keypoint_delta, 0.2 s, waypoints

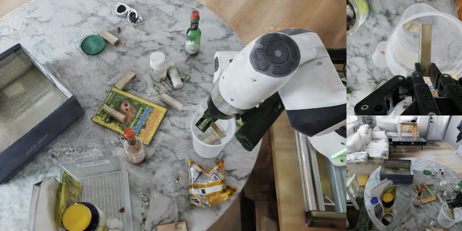R 84 667 327, -17 97 18, -67 2 -74, 14. Camera 816, 0 89 45, 100 0 0

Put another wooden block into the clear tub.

R503525498487500489506498510
